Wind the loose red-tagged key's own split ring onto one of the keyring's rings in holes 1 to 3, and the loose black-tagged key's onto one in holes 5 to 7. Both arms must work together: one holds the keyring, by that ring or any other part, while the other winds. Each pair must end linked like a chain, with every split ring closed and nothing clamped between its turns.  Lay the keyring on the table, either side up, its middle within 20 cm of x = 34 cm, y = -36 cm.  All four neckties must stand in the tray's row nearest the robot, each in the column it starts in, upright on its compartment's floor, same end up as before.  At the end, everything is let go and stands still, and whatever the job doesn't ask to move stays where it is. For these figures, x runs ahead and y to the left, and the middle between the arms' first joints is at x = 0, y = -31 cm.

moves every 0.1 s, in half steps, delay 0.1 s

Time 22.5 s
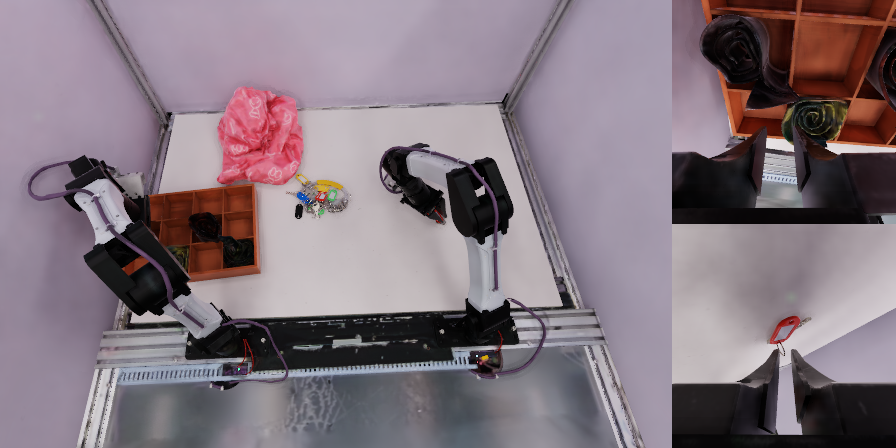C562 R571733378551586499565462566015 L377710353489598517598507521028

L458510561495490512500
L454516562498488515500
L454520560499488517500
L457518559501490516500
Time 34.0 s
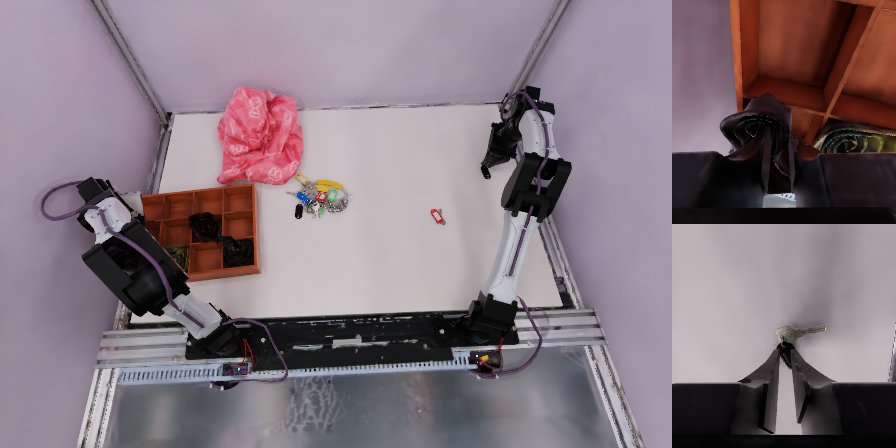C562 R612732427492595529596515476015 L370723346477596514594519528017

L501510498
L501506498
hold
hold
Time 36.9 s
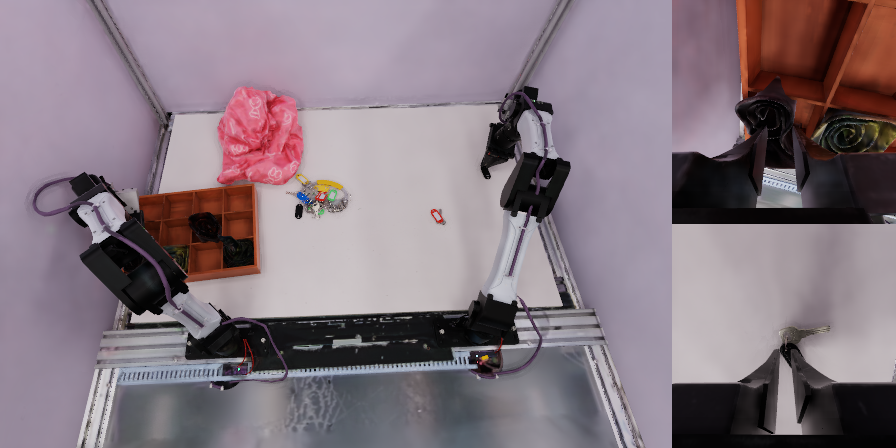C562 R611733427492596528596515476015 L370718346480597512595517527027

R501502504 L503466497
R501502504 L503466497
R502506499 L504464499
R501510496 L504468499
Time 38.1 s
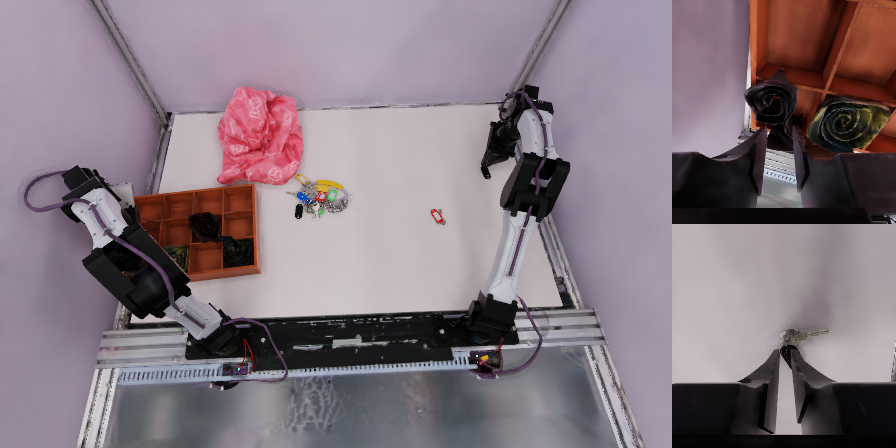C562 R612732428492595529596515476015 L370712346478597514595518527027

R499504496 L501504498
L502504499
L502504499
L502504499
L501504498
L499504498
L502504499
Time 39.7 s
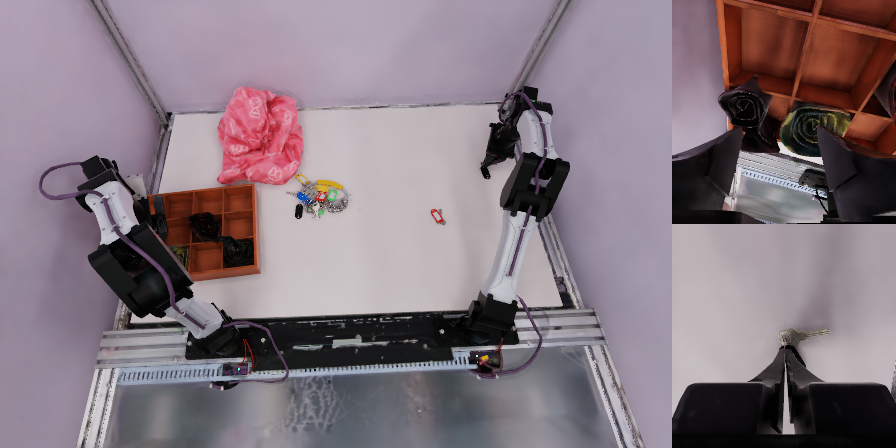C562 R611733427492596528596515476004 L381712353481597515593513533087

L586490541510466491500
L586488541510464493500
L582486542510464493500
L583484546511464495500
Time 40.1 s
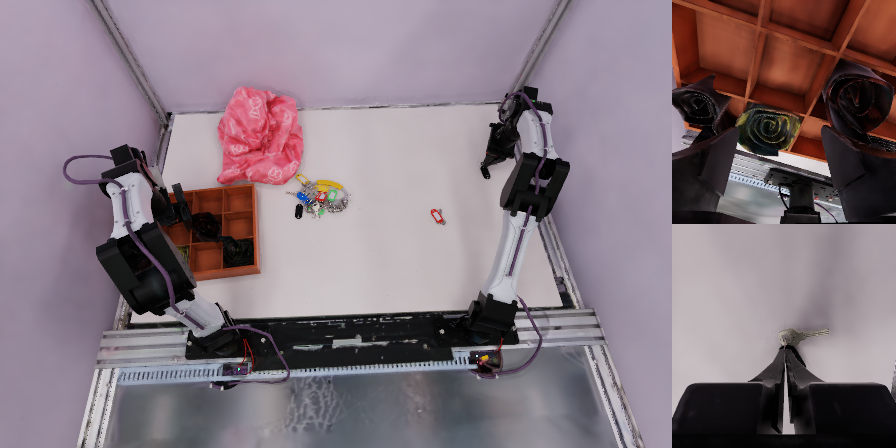C562 R611733427492596528596515476004 L394712360485598515590507544088

L582482548513464494500
L576480550513464494500
L560496545511470496500
L542512535510474497500
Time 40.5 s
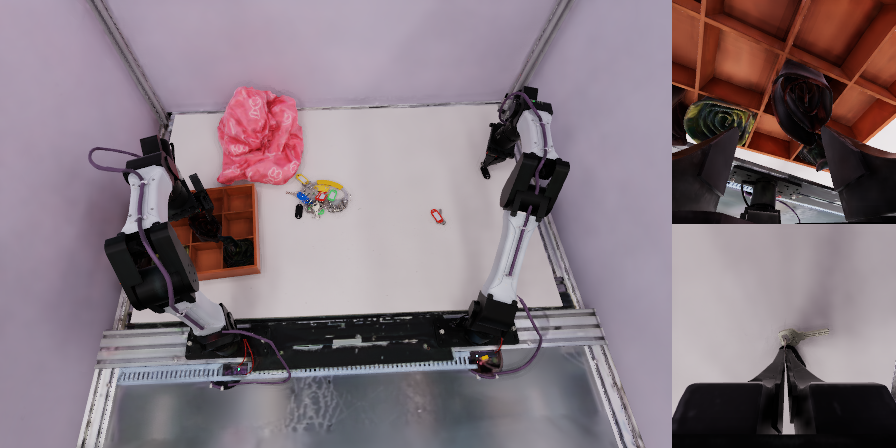C562 R611733427492596528596515476004 L406711366487598517584502554088

L522532525506480500500
L510544518504486501500
L504548513503490503500
L500538515503494503500
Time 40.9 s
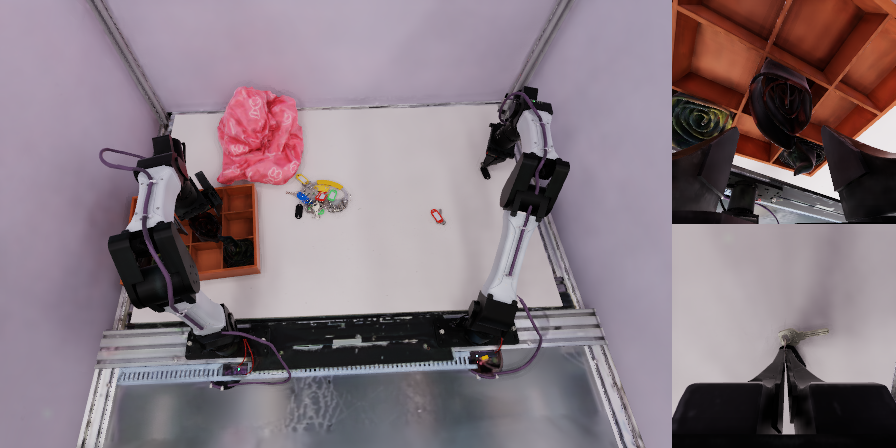C562 R611733427492596528596515476004 L409715366487598518580500560088

R501498504 L499534517503494503500
R501498504 L499530517503496503500
R501498504 L500532515
R502498506 L502532512
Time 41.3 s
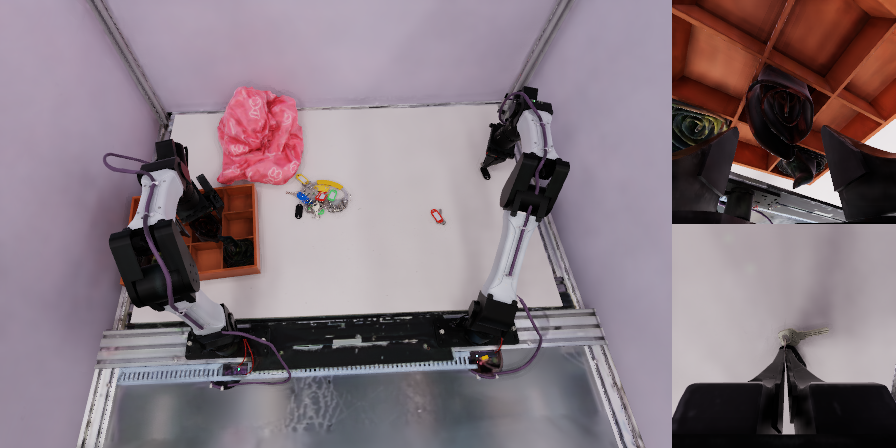C562 R611733427492596527596515476004 L408718367487597518580500560088

R502498506 L502532512
R502498506 L500532513
R501500504 L501528510
L501522510
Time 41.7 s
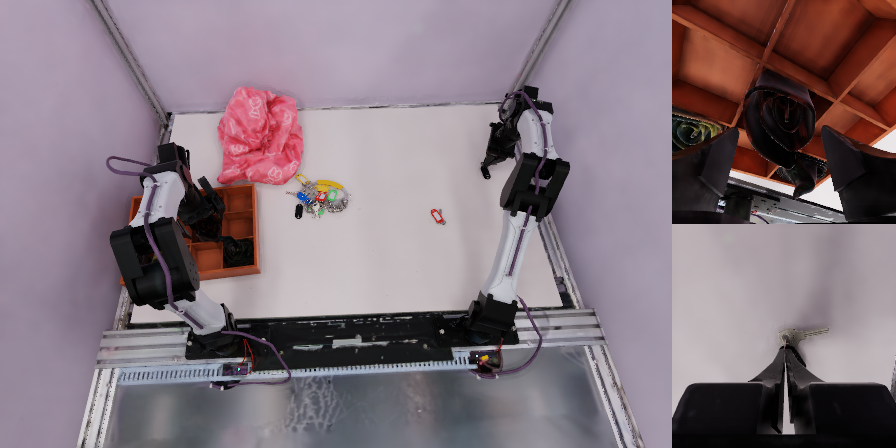C562 R611733427492596528596515476004 L408720367487597518580500560088

L501516510
L501514510
L501514510
L500514508
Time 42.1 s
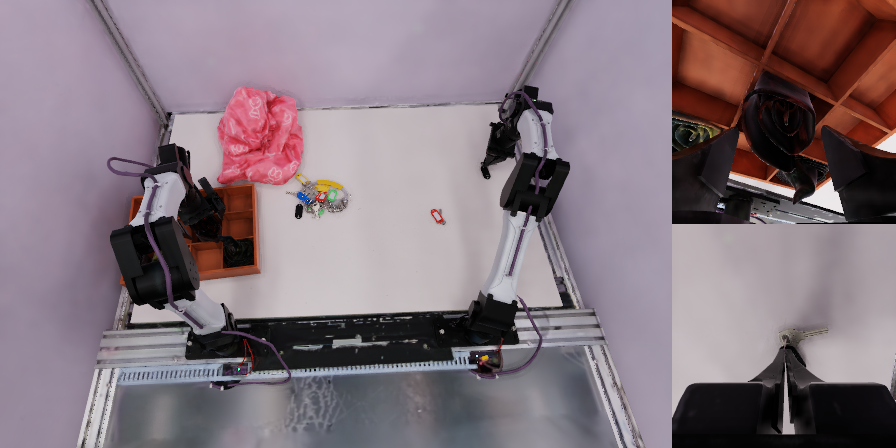C562 R611733427492596528596515476004 L408721368486597519580499561088

L502514506
L501508504
L501504502
hold
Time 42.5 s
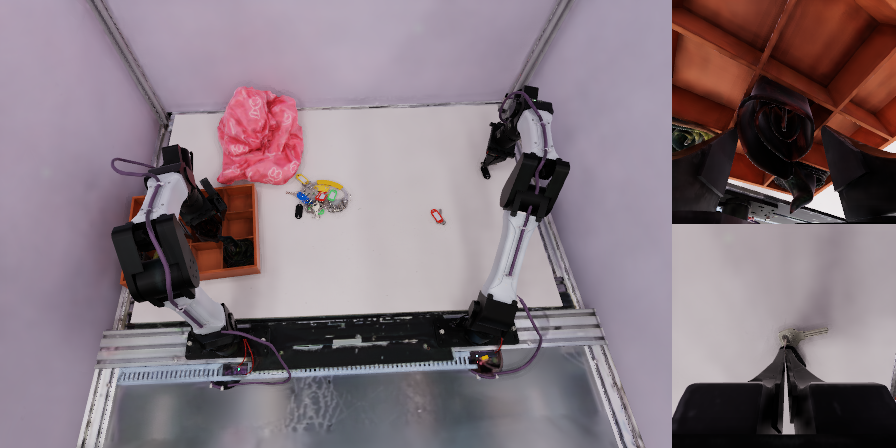C562 R611733427492596528596515476004 L409723368485597519579500561088

hold
hold
hold
hold
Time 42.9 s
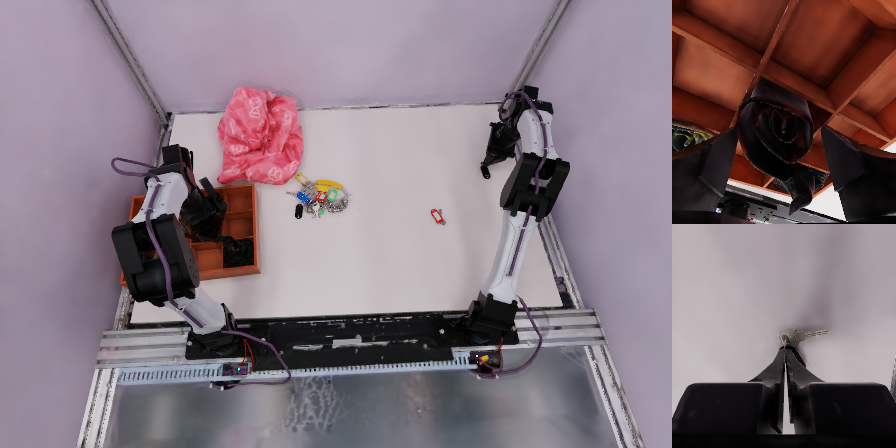C562 R612733427492595529596515476004 L408722369485597519579500562088

R494480494513492500497 L502500499500500500460
R488458487525484501497 L502500499500500500460
R500500500500500500497 L500500500500500500463
R500500500 L500500500500500500478
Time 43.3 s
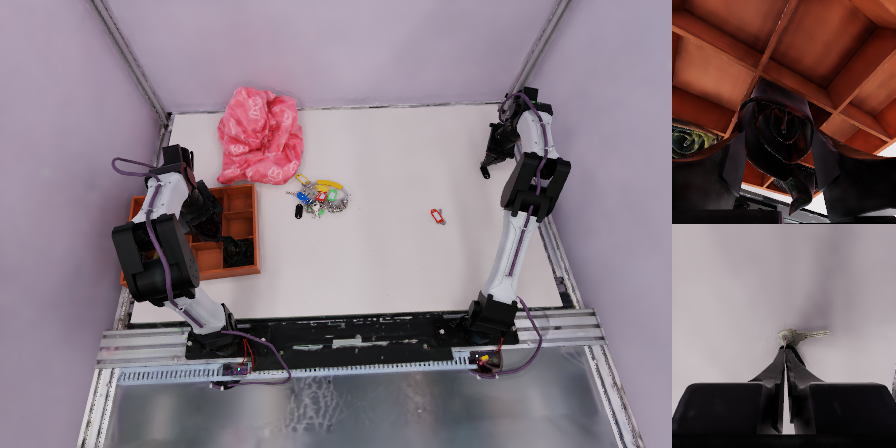C562 R610733425491595531596516478004 L409723368485597519579501561062

R507502515 L500500500500500500478
R499514490492502502497 L500500500500500500479
R496502480492502502497
R495498483494502502497
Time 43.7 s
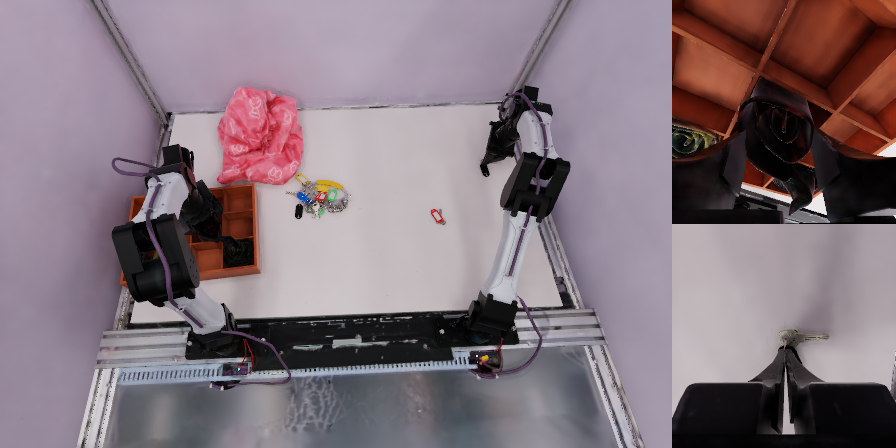C562 R612733429492594532596516478004 L409723368485597519579501561062

R497498482494502502497
R495498483494502502497
R497498484
R496498487
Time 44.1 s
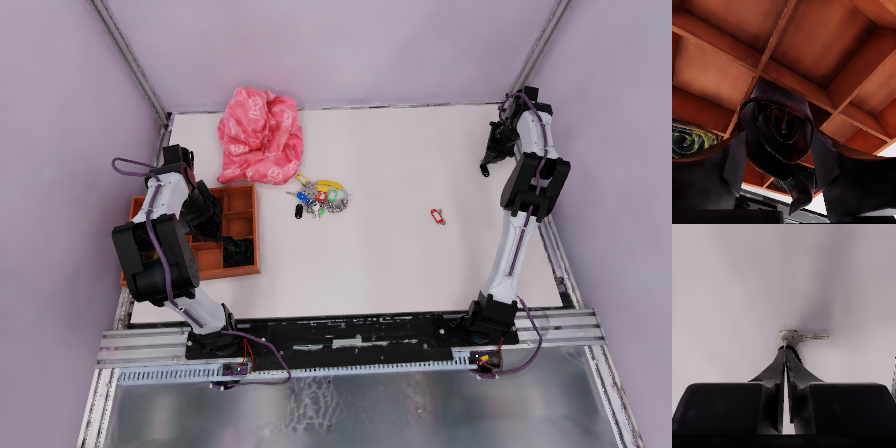C562 R612733429492594532596516477004 L409723368485597519579501561062

R498498488
R499498490
R500498494
hold
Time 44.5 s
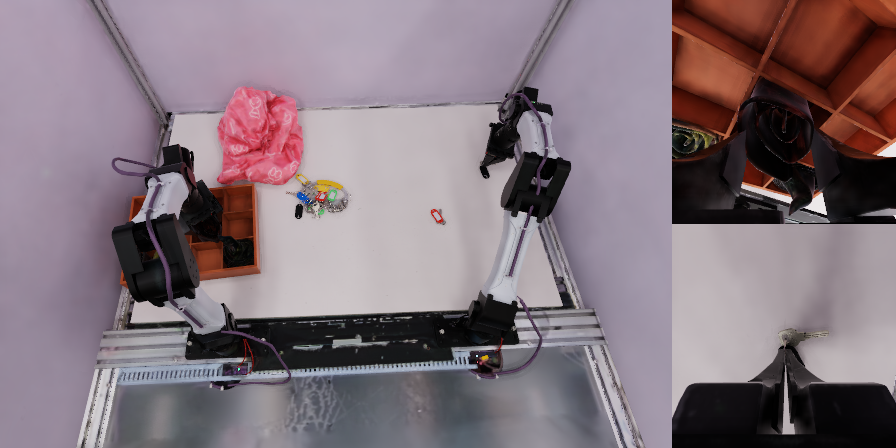C562 R611733427491595530596517476004 L409723368485597519579501561062

hold
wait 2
R502494501 L500472500
R502490501 L500446500
R500482500504498499497 L499420498
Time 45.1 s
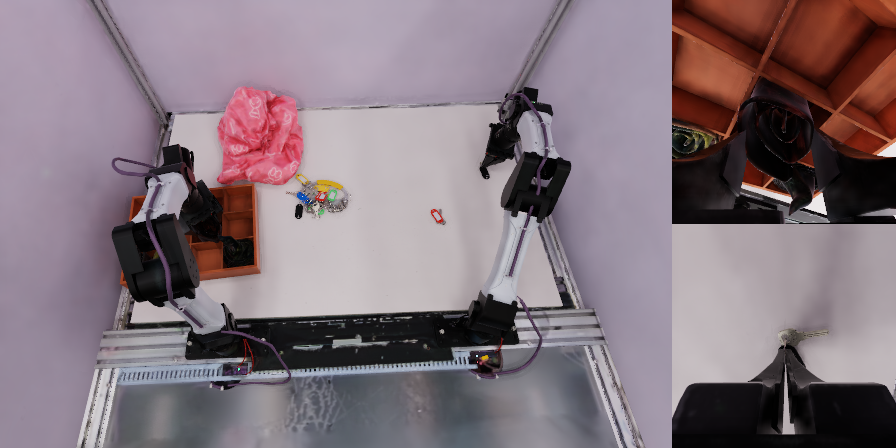C562 R611733427491595529596517476004 L409722368485597519579501561062

R500474500508496498497 L499398496
R499464498512492498497 L505412463
R498454501518490499497 L510428430
R501448510525488499497 L513446412
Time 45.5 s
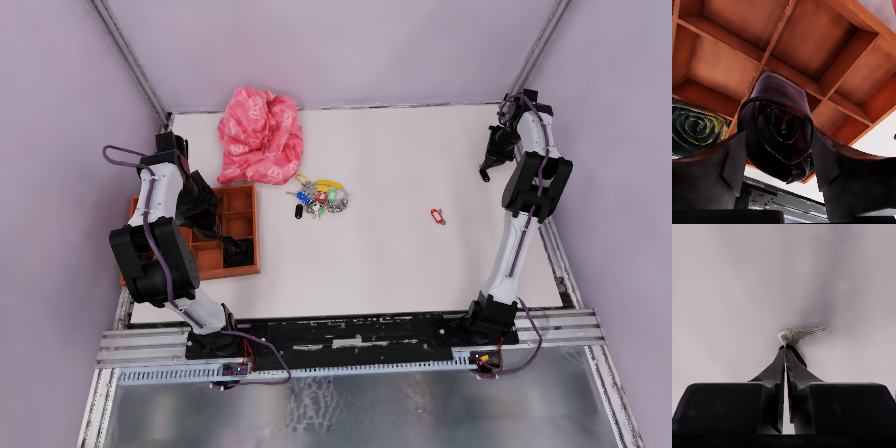C562 R610733423490596526596516476004 L409712368484597520579500561062

R500434521537484497497 L511464400
R497422530547480496497 L510482396
R493422533549480497497 L507494408
R491412538558476497497 L504500430
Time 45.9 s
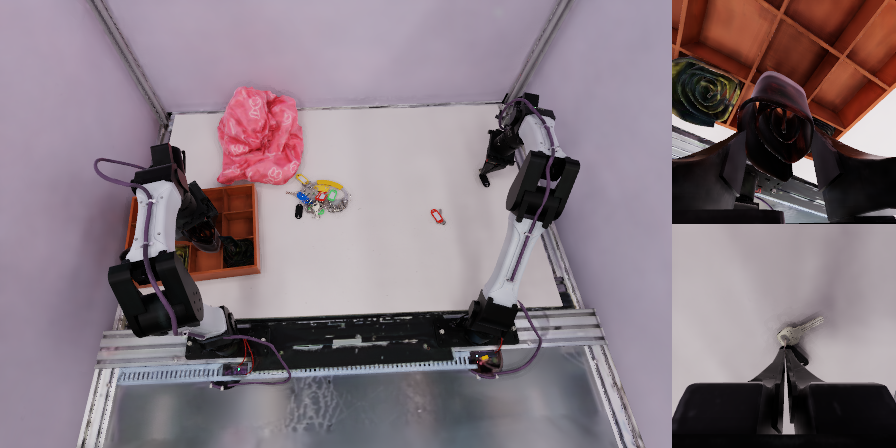C562 R608729418488594531597518483003 L411709354484597519578500562062

R489408541565472499497 L501506454
R482426529566468499497 L499518469
R478438523571466499497 L498524480
R475450522575464498497 L496524493
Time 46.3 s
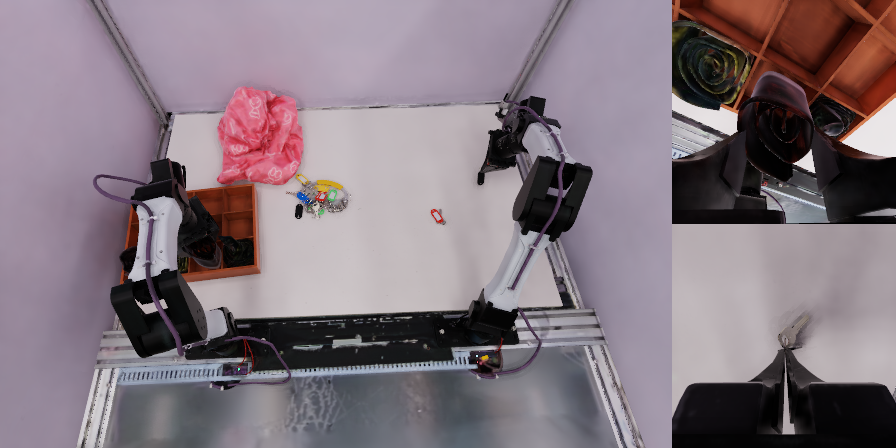C562 R604724414483588545598521497003 L412712347485598515578502562062

R473454523577464497497 L493524504509502501490
R475450528579464497497 L493526504509502501490
R474444531580464496497 L492528502506502500490
R474438531582464496497 L494534502
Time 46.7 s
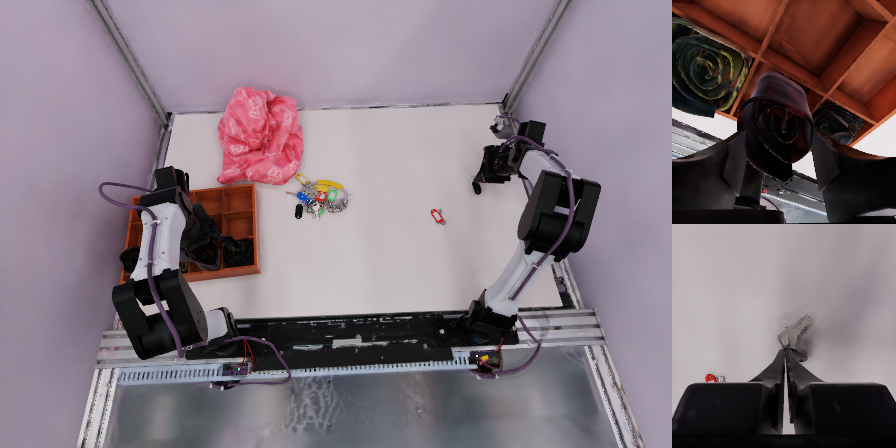C562 R598726407474576559597522514003 L412716348484597518578501562062

R473438527582462496497 L494546502
R474436525580464496497 L497540497
R477436528576466496497 L501532489494504495490
R480434529569470494497 L505522482492504494490
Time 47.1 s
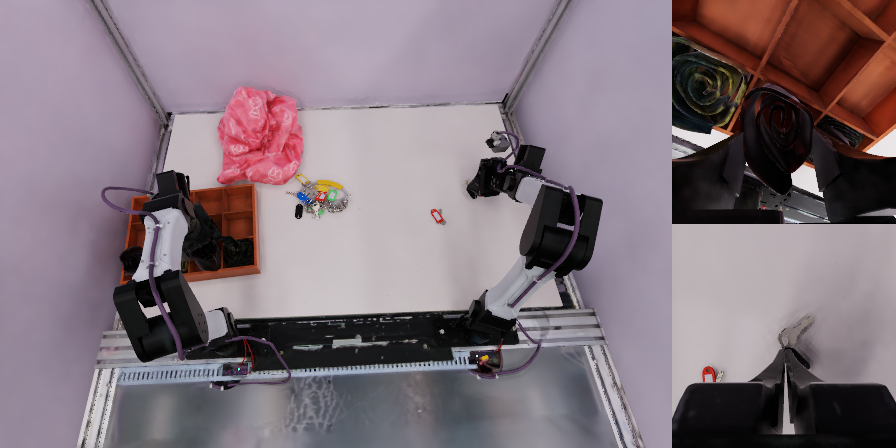C562 R593727403464561571593519530003 L411720350482596523578500563062

R488434535558476493497 L506512479492504494490
R492434534552478492497 L506506479492504494490
R492438530548480494497 L506504479492504494490
R492444521546482494497 L504504480492504494490
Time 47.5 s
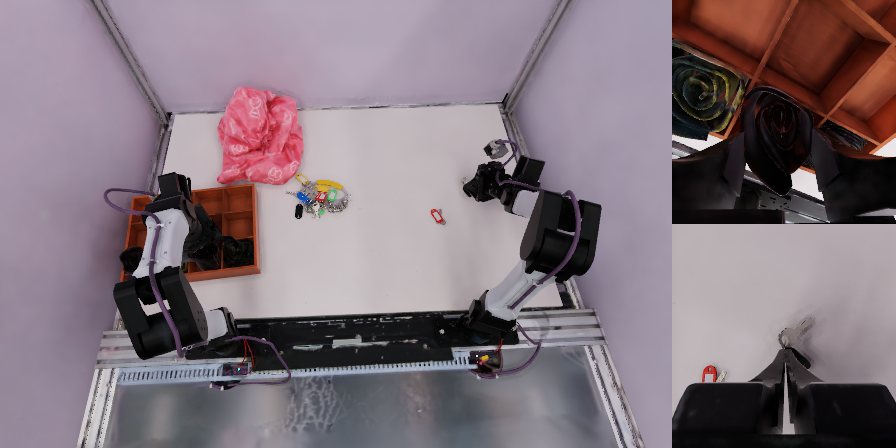C562 R590725403459550576591514540003 L411721350482596522578500562061

R490448516544482495497 L505504482493502496490
R490448516544482495497 L504504484493502496490
R493446517542482493497 L506504486493502498490
R496446520538486493497 L504502486493500498490
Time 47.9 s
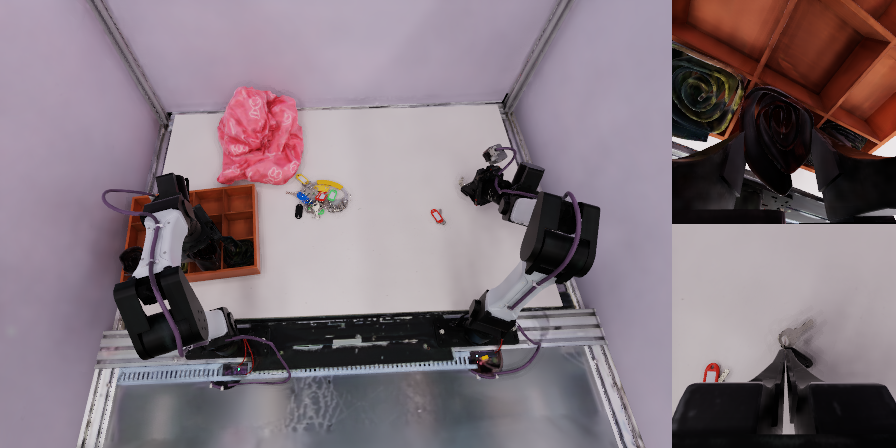C562 R588725401455543578589511545003 L411721350484596522579499561061

R499446523534488494497 L503502489
R501448525531490493497 L501502491
R503452524527492494497 L503502495
R502456520525492494497
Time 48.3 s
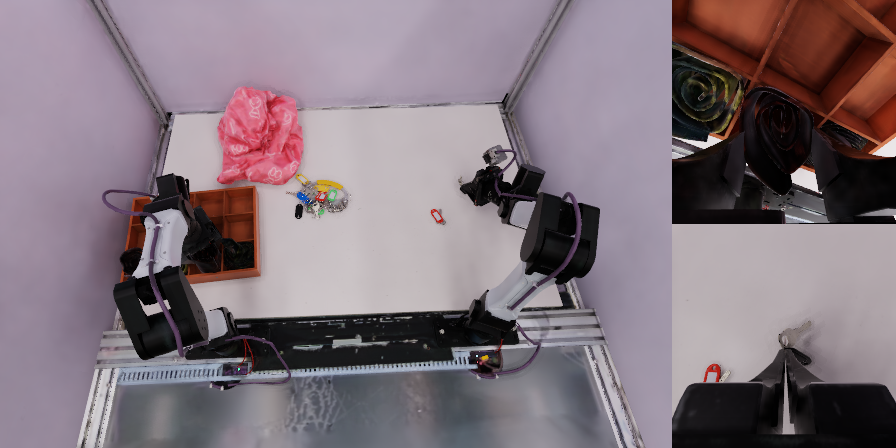C562 R588724402454540579588509547003 L411721348484597520579500561061

R504458520524492495497
R503462518522494495497
R503470516517496495497
R502478512511498496497
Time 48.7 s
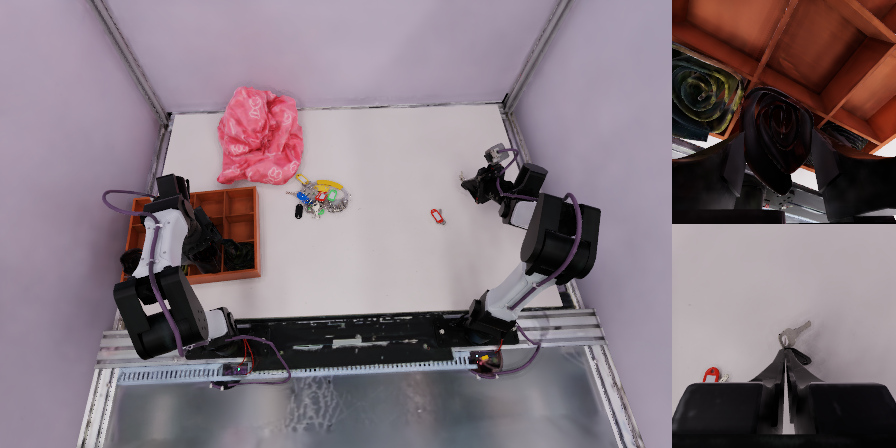C562 R588720403452535581587504549003 L411721348485597520579500561061

R502488506506498498497
R501496504
hold
hold
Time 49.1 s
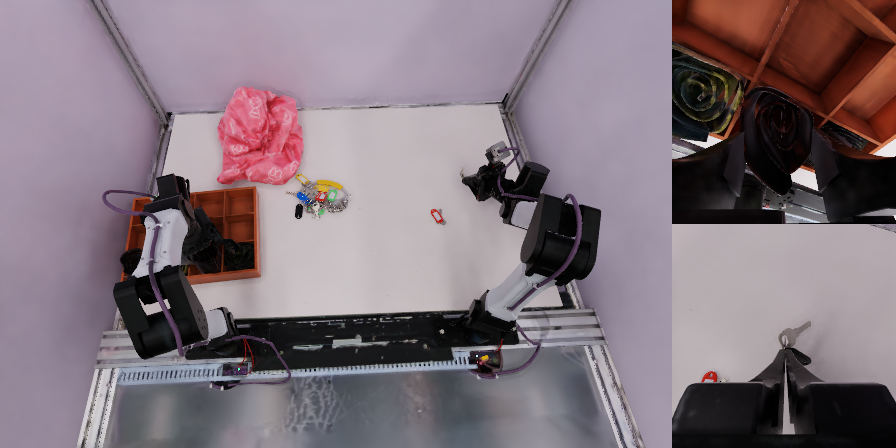C562 R588718404451532581586502551003 L411721348485597520579500561061

hold
hold
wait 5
R501506498
R499506498
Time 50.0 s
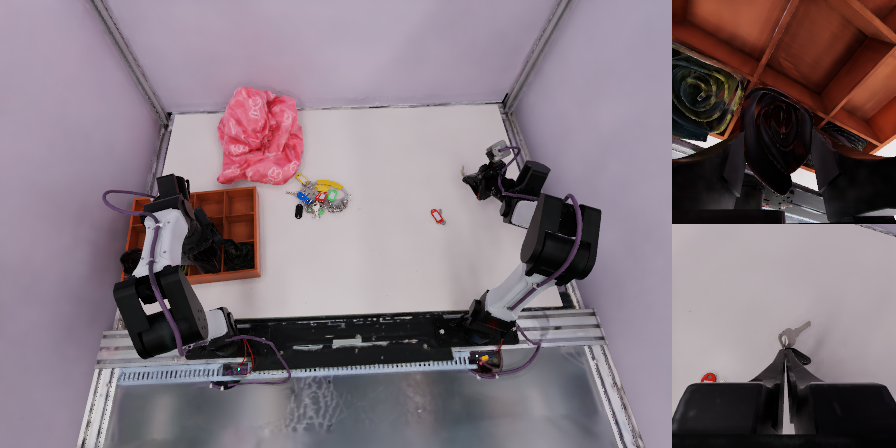C562 R588718405452532581586501551003 L411721348485597519579500561061

R499506498
R499506498
R499506498
R499504498
hold
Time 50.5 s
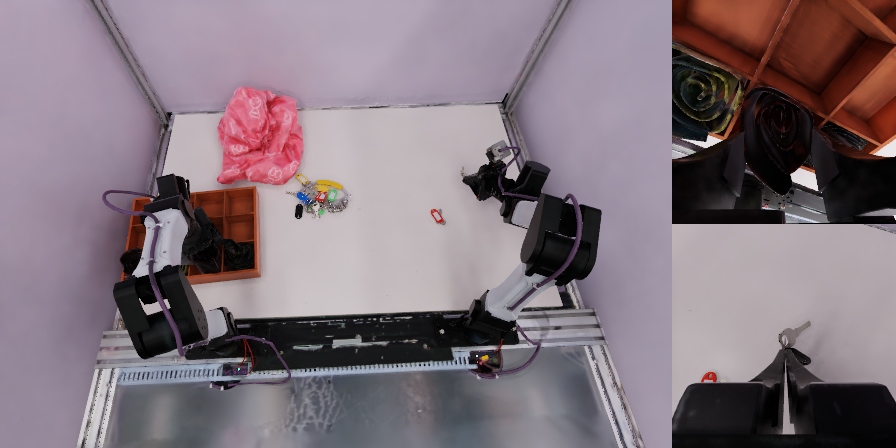C562 R588718404452533581586502551003 L411721348485597519579500561061

hold
R505514490 L498498501502500499515
R509526483499498498497 L498498501502500499515
R513536475 L500498500502500499515
R513546467 L496498514507502502500
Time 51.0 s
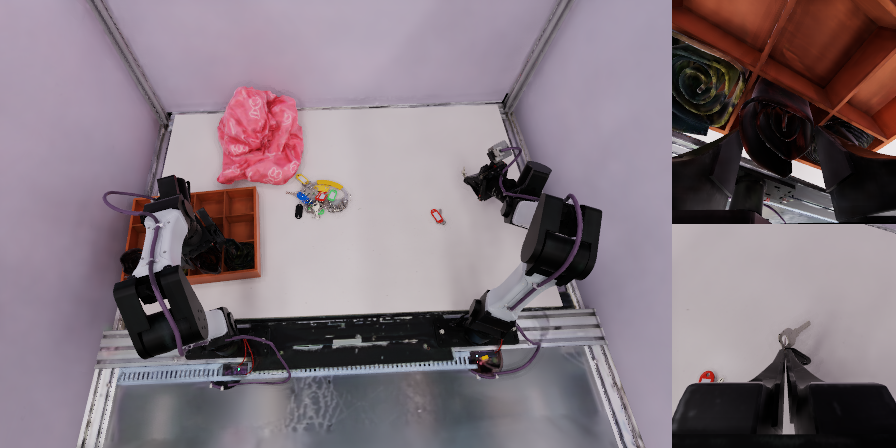C562 R591719404453533582587501549003 L412722345486598515579502561075

R507546460500494500497 L492496521509502503500
R506536458504492499497 L492496521510502505500
R508526458506492500497 L492496521509502503500
R508522458506492500497 L493496519509502503500
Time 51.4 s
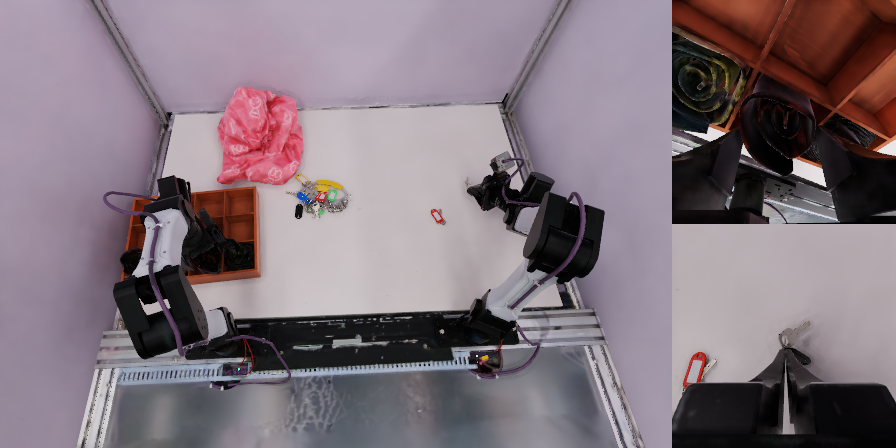C562 R594725398454535581587502549003 L412722346486598516579502561076

R508520458506492500497 L494498514507502502500
R506522456504490501497 L497498509
R505520455504490501497 L499498504
R503518455504490501497
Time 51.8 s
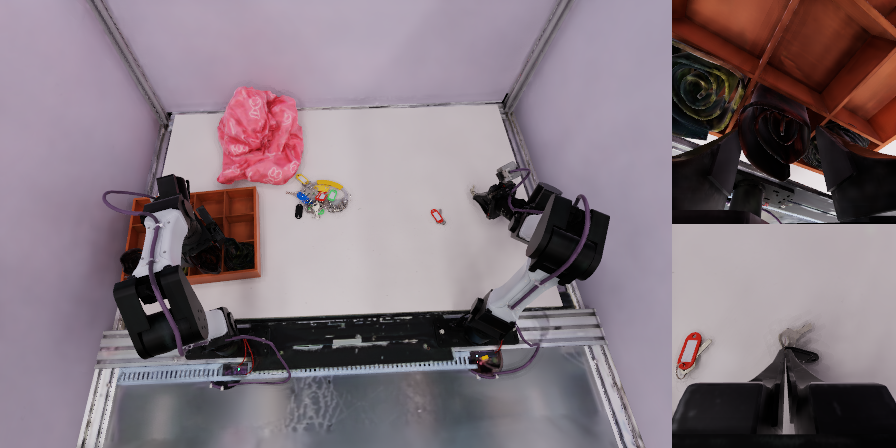C562 R598727394454534582587501549003 L411722348485597519579500561076

R499518454502490501497
R495516456501490504497
R489514464499490504497
R487512464499492504497
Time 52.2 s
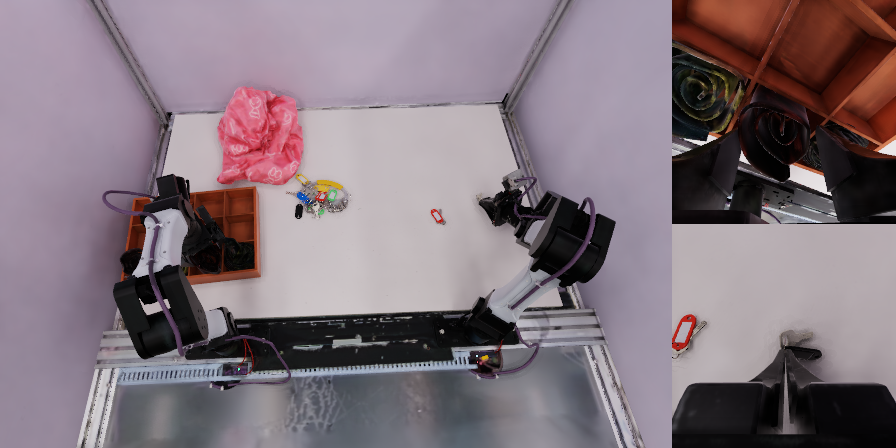C562 R601729390454533583587499549003 L411722348485597519579501561076

R484512467497492505497
R484510467498492507497
R485508471500492506497
R484506474500492506497
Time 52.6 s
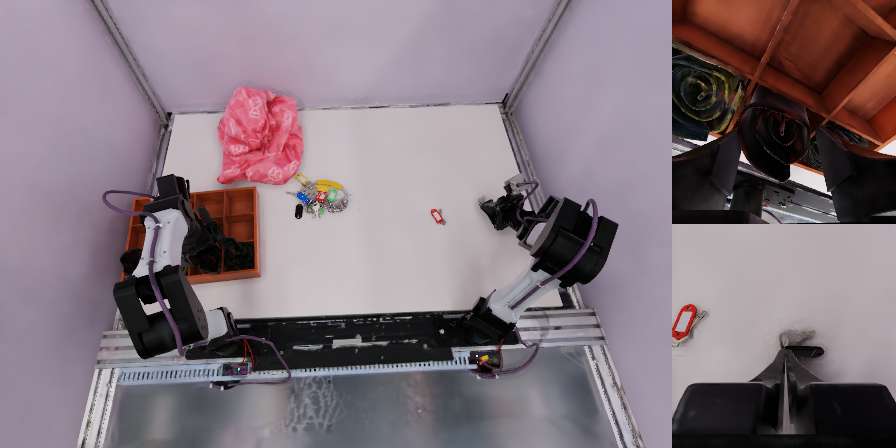C562 R602730388454533582587499549003 L411722348485597519579501561076

R482506474499494504497
R482508474500494506497
R484508474500494506497
R485506473500494506497
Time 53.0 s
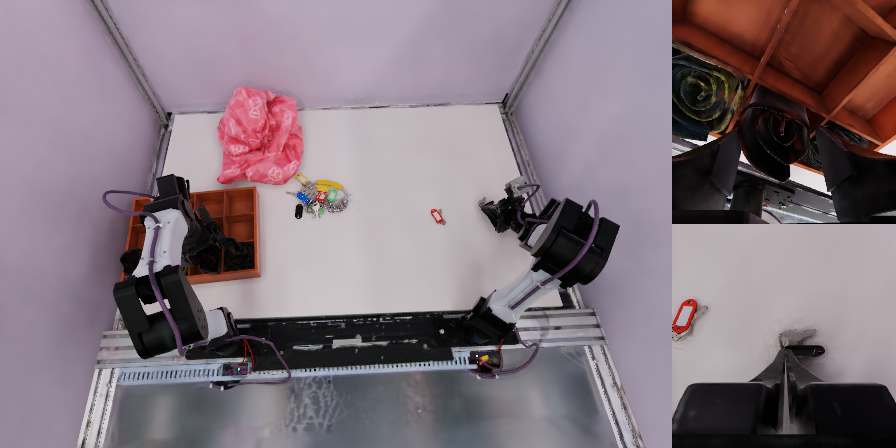C562 R603731386454533582587499550003 L411722348485597519579501561076

R483506478499494504497
R479506479500492506497
R478504482498492507497
R478504482498494507497
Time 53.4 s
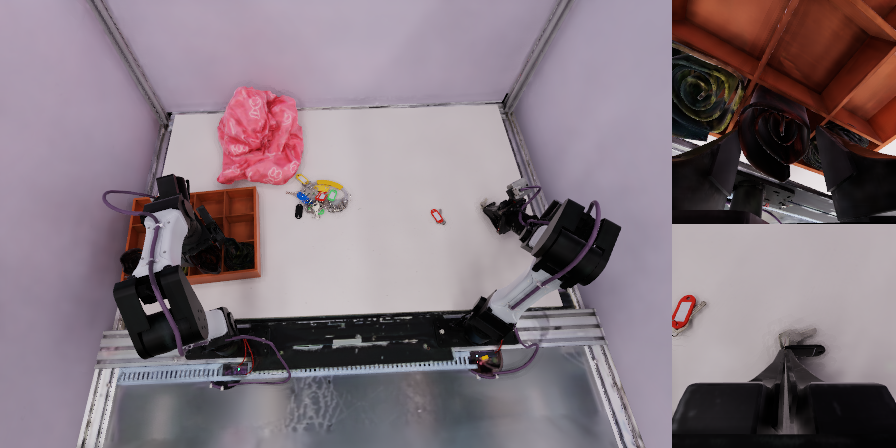C562 R603731385454533582587498550003 L411722348485597519579500561076

R478504484498494507497
R481502485500494506497
R481502487500494506497
R486500490
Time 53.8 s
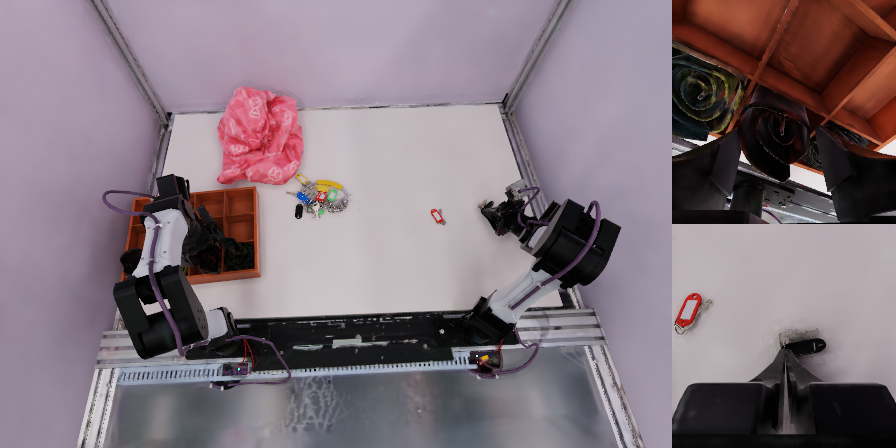C562 R601731384451533581586500551003 L411721348485597519579500561076

R494498494
R497498497
hold
hold
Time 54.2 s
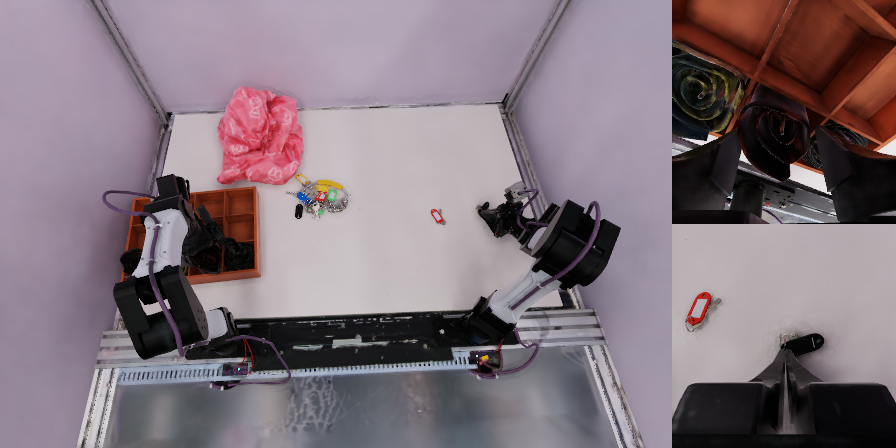C562 R600731383450532580585502552003 L411721348485597519579501561076

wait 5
R500500506 L498470501
R497498511 L500440500
R497498511 L499434502
R496498516 L502424514502506501500
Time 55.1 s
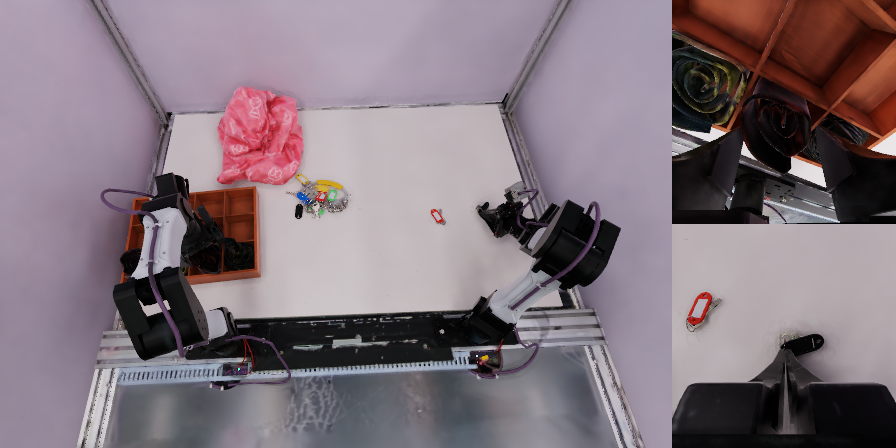C562 R600731383450532580585502552003 L411716348485597519579501561076

R495500518 L508434512500514500500
R495500518 L511448509498516499500
R497502518 L515458514498522499500
R499504517 L520470517496526499500
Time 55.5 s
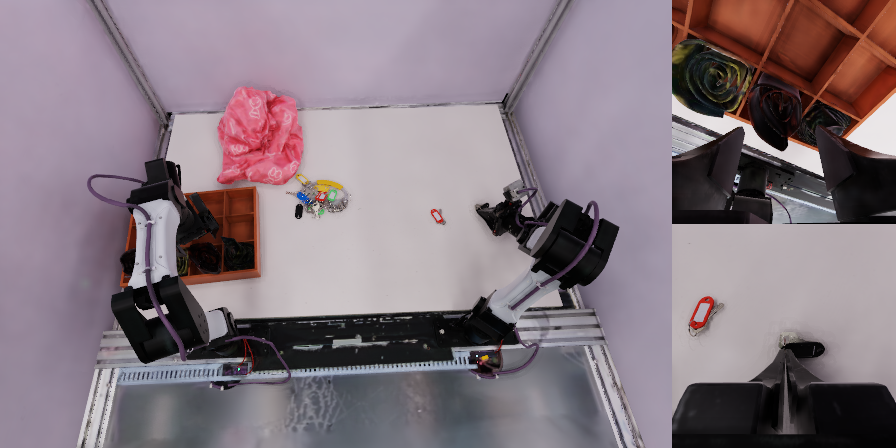C562 R599730384449531580584501553003 L411707349485597521582500558076

R501506516 L521474521496528499500
R501506516498506499497 L518480524496526499500
R503508516498506499497 L515484521496522499500
R500508519498506499497 L511490515496516499500
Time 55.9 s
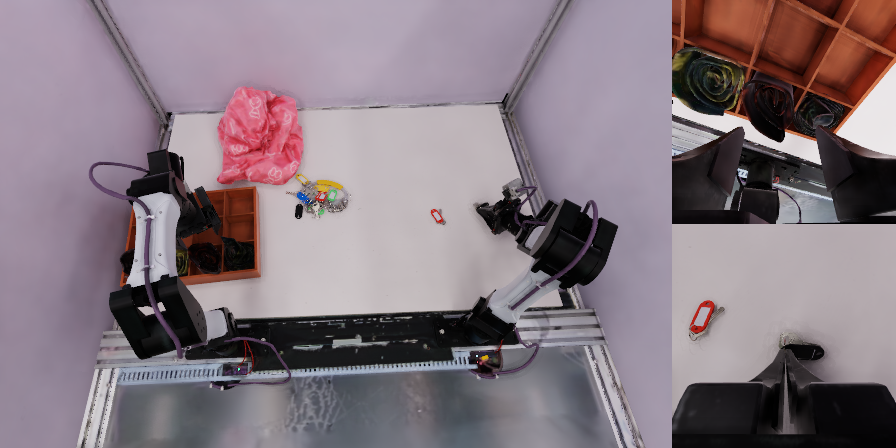C562 R599730385449531580585501553003 L414704351487597522587500549076

R498510521 L509494514498512499500
R494512523496504499497 L505498511498508501500
R495512525496504499497 L505498511500506500500
R500512521496506499497 L504498513
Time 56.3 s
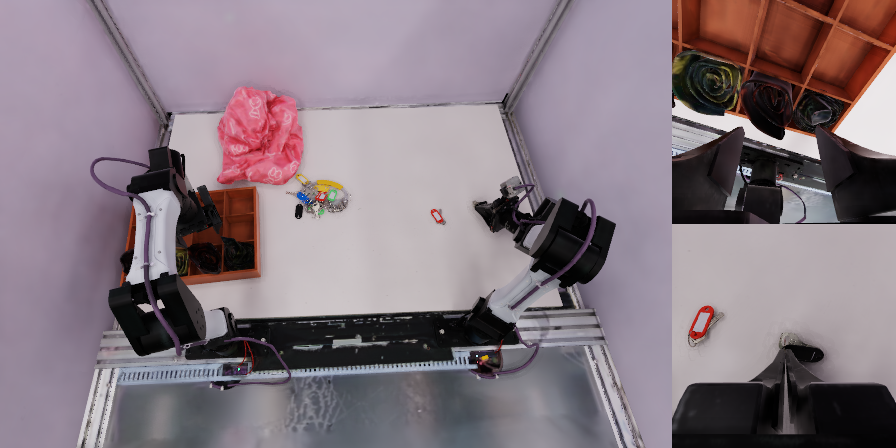C562 R597730387449531580584501554003 L414703351488597522589501546076

R506508519498506499497 L504498513
R510506518498506499497 L504498511
R509508516498506499497 L503500510
R509508516 L501500504
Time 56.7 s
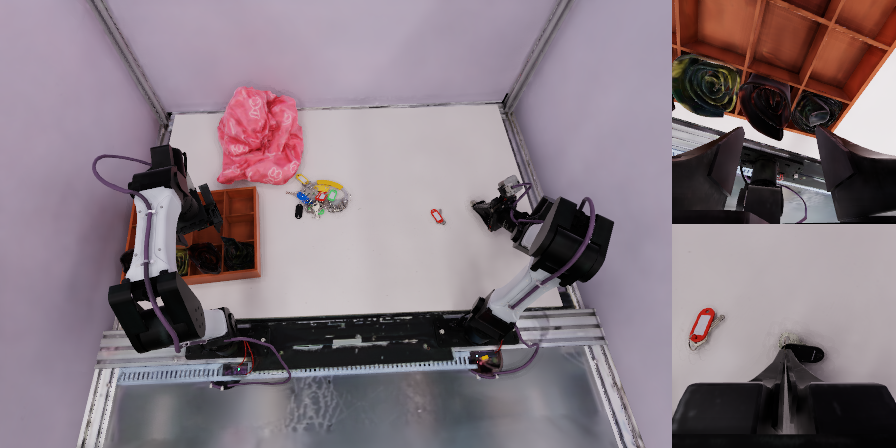C562 R596730387449531580584501553003 L415703352489597521590501544076

R509508516
R509506514
R508498512
R505496509
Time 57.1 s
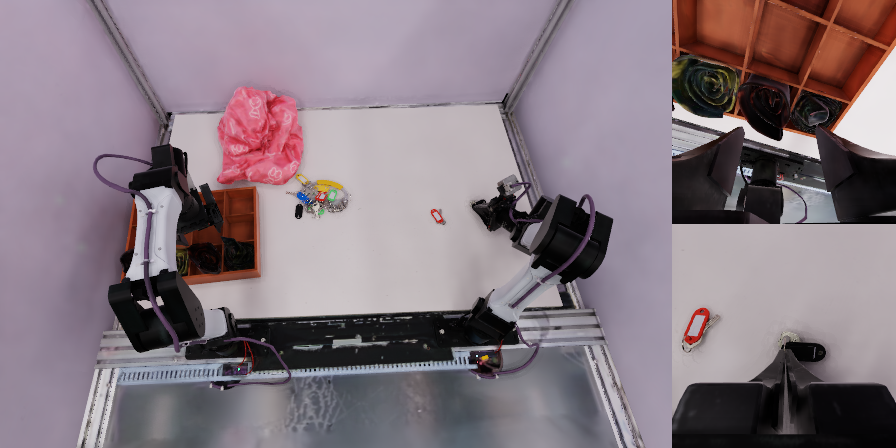C562 R597731389451533581586502552003 L415703352489597521590501544076

R501496504
hold
hold
hold
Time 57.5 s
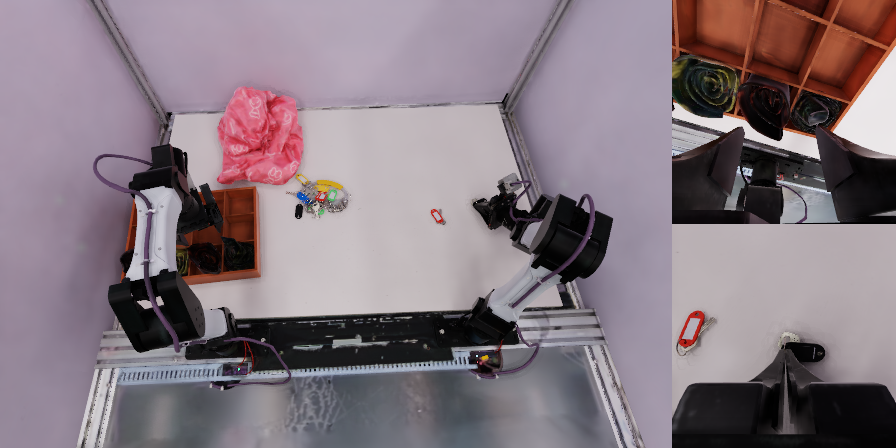C562 R598731389451533581586501551003 L415703352489597521590501544076

hold
R500500500
R498502501
R498504501
R497506503
R497508503
R497508503
R499508502
R499508502
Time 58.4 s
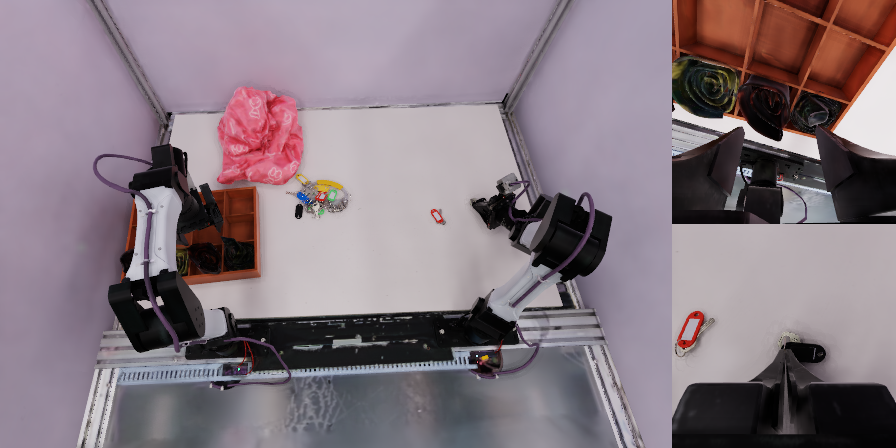C562 R597732390451532581586501552003 L415703353489597522590501544076

R499508502
R500508500
R499508498
R499508498
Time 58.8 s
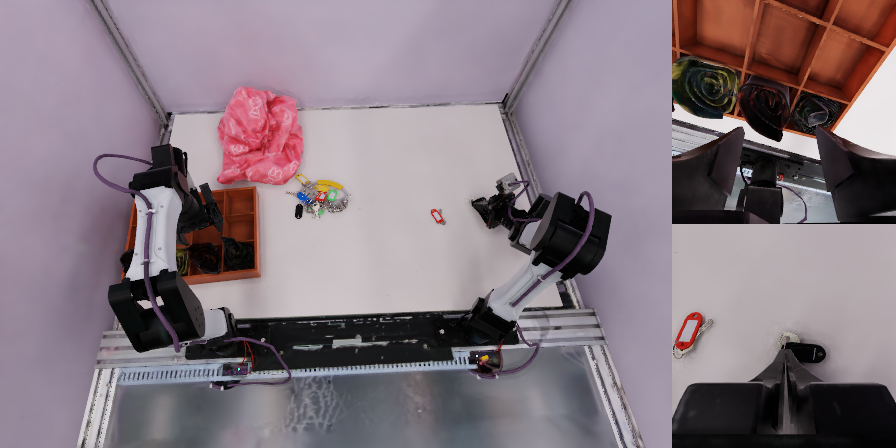C562 R597732390451532581585500552003 L415703353489597522590501544076

R499508498
R499508498
R499508496
R499508496
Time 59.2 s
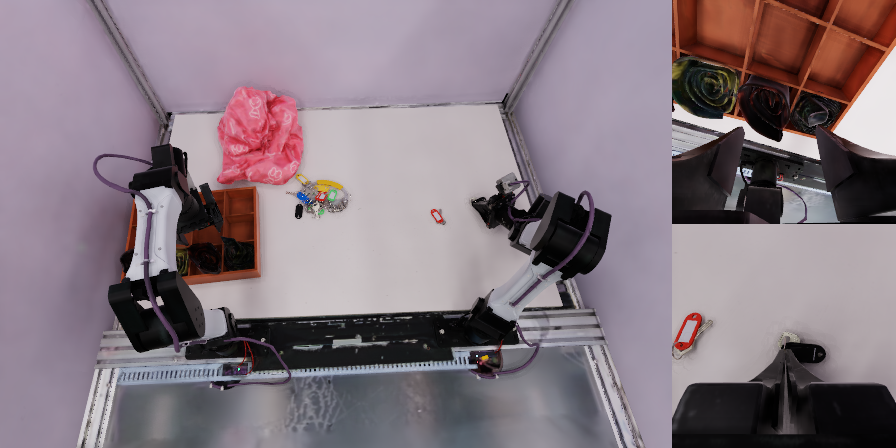C562 R597732391451531581586500552003 L415703353489597522590501544076

R499508496
R499506496
R499506496
R499506496
R499506496
R498506499
R498508501
R496508501
R495508504
R492508502
R493508504
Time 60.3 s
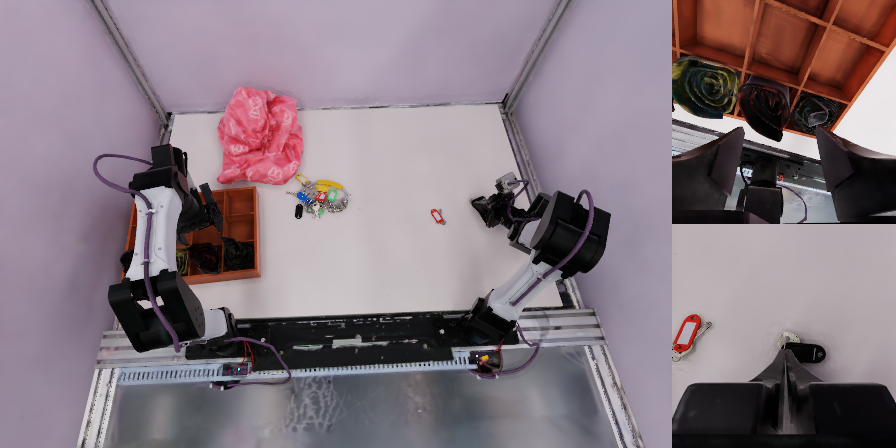C562 R597732391451531581585499552003 L415703353489597522590501544076

R492508502
R492510502
R494510500
R496510499
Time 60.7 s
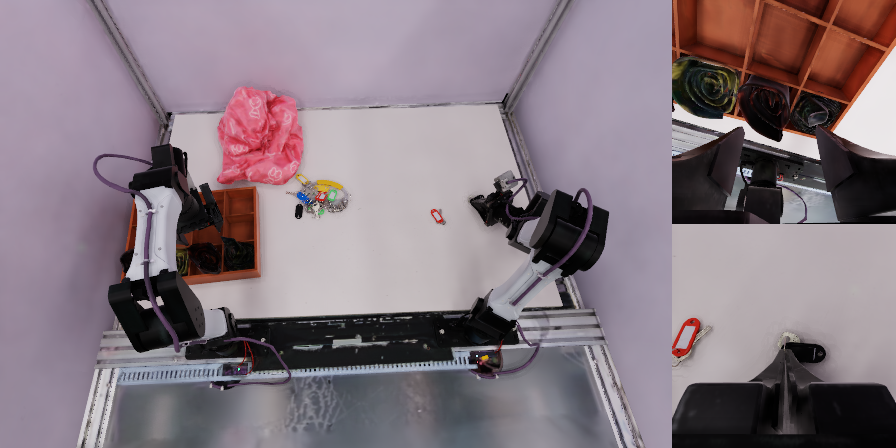C562 R596732393450531581585499552003 L415703353489597522590501544076

R497510497
R499508496
R498508494
R498508494
R498508494
R498508494
R498508494
R499508496
R499508496
R498508494
R499508496
R497510497
R498510499
R498512501
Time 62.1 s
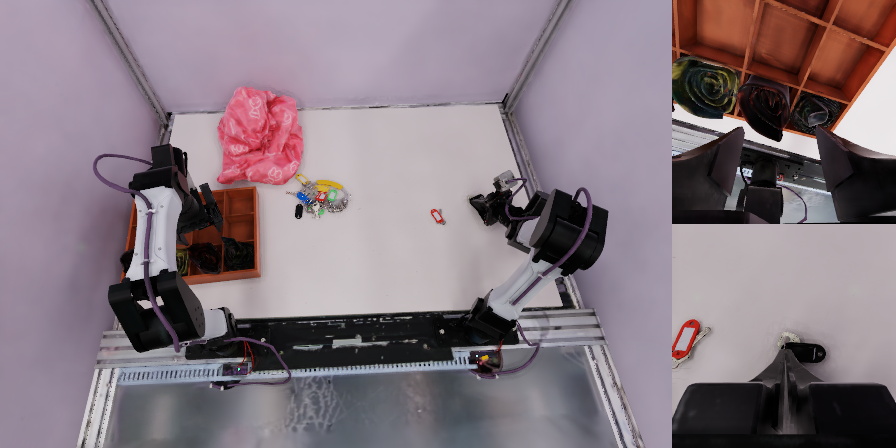C562 R596732393451531581585499552003 L415703353489597522590501544076

R498514501
R498514499
R499514496
R498514494
